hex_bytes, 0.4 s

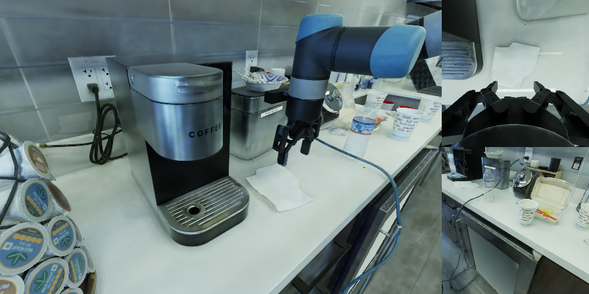R 185 271 457, 0 100 0, 80 0 59, 85. Camera 378, 0 47 88, 100 -1 0

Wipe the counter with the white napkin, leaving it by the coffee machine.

done
